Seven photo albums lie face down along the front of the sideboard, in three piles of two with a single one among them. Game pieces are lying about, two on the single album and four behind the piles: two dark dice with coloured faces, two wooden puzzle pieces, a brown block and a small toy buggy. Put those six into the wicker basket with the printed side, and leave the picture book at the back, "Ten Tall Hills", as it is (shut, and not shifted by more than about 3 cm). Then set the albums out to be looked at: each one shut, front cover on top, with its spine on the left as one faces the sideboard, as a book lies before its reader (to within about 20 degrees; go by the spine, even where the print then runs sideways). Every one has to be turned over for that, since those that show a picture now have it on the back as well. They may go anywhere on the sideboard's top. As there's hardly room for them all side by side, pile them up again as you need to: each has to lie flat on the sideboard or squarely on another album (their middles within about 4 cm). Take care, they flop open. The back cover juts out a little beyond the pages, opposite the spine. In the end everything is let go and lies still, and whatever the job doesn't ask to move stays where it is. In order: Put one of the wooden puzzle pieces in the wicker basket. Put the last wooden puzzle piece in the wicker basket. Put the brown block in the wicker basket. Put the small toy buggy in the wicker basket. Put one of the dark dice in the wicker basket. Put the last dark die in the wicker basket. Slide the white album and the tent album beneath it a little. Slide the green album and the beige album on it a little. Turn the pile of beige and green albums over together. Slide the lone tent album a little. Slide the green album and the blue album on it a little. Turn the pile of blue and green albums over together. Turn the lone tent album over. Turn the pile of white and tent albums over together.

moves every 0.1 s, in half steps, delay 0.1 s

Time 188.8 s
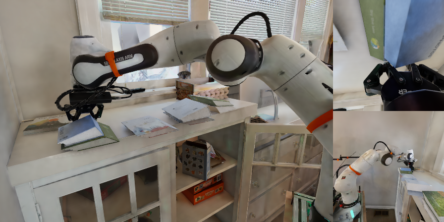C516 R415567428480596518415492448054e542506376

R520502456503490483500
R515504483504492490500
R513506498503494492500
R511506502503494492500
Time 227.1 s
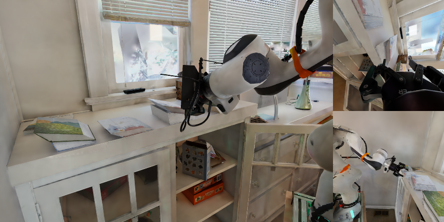C516 R519542433464538585509410543082e611473307

R514526492494502499500
R509516494
R505508496
hold
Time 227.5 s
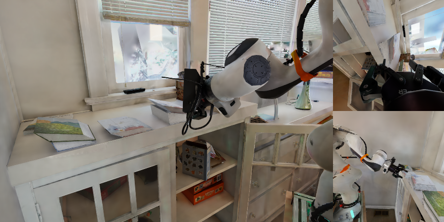C516 R521545432465541584509412546082e610473307

hold
hold
hold
hold
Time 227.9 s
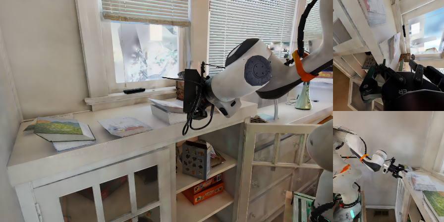C516 R521545432465541585509412546082e610473306

hold
hold
hold
hold
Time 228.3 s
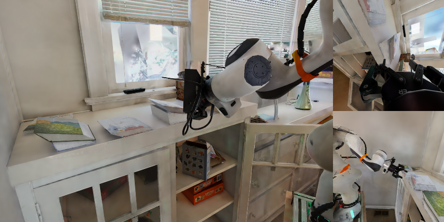C516 R521545432465541585509412546082e611473306

hold
hold
hold
hold
